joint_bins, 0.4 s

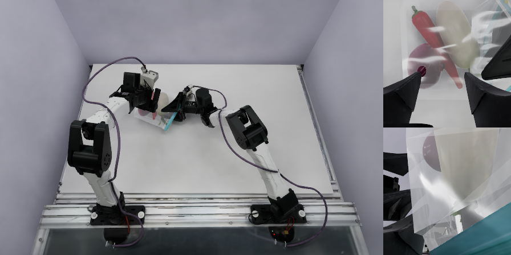R joints 32 148 96 40 -47 82, 435 140 64, 18 97 -15, -4 -14 -99, 46. L joints -9 104 74 -17 10 10, 456 208 104, 63 -28 -72, -40 -92 1, 65. Camera -170 29 967, 50 -1 -86, -1 -100 0

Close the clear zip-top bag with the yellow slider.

129 126 124 131 132 123 131 128 128 128 128 128 128 187
